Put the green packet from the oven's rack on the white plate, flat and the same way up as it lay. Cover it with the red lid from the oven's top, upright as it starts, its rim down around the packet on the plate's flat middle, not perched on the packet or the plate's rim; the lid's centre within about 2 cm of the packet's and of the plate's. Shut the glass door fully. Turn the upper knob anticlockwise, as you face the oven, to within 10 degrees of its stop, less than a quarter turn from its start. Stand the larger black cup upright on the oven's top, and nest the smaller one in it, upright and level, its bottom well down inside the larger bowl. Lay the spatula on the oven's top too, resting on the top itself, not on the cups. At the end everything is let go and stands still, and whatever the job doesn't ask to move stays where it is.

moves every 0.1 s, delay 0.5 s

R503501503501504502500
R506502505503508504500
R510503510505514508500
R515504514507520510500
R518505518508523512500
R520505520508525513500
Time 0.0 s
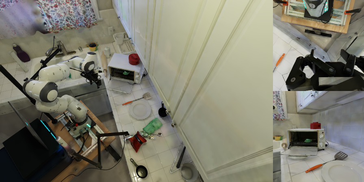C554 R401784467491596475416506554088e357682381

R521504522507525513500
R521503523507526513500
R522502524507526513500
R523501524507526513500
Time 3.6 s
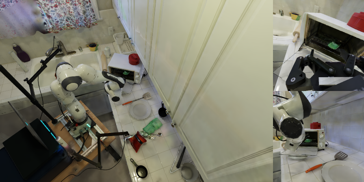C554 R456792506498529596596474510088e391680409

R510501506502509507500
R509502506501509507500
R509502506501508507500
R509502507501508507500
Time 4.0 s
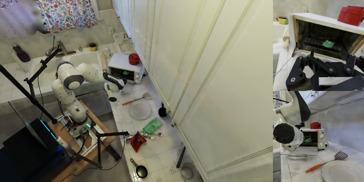C554 R460793508511526596598483494088e392680411

R507502506501506505500
R505502505500504504500
R504501505500502503500
R503501504
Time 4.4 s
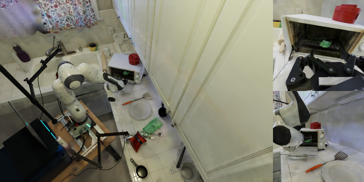C554 R463794509517524595598488485088e393681412

R503500504
R503500504
R503500504
R503500504
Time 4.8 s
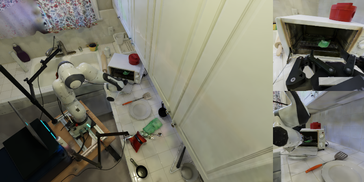C554 R464794510521524595598491480088e393681413

R502500503
R501501502
hold
hold
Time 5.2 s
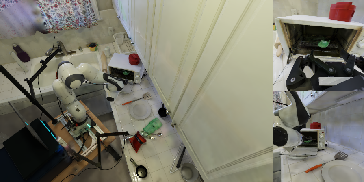C554 R465794510522524595598493480088e393681413

hold
hold
hold
R505502510
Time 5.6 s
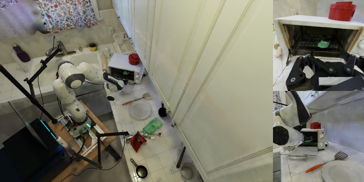C554 R465794511522524595598494479088e393681413

R509505521
R514509534
R516514543
R516516542
R517517544
R517516541
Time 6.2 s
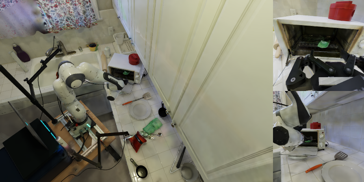C554 R466794512522524595598494479088e394681415

R516514537
R513514532
R511513526
R510512521
